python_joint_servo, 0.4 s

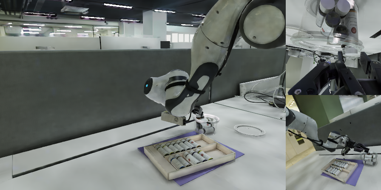R joints 9 70 -17 -64 -50 116 118, 725 -224 90, -4 -86 -50, 100 1 -9, 30. Camera 150 503 393, 80 -55 -23, -57 -82 -2
arm.servo_j([0.158, 1.230, -0.293, -1.121, -0.870, 2.018, 2.059])
arm.gripper.move(0.030)

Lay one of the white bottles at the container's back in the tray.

arm.servo_j([0.160, 1.224, -0.294, -1.126, -0.870, 2.013, 2.054])
arm.gripper.move(0.000)
